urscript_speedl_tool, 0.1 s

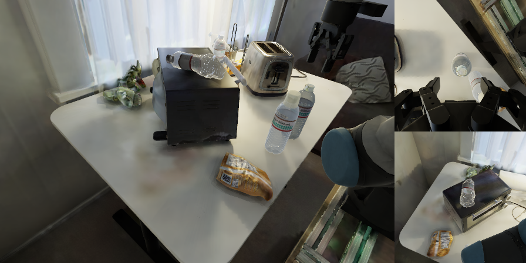R 359 212 602, 0 100 -1, 10 -1 -99, 70. Camera 476, 4 62 78, 100 -6 0

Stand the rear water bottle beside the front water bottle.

speedl(in_tool([0.000, 0.001, -0.012, 0.00, 0.00, 0.00]), a=5)
rq_move(44)
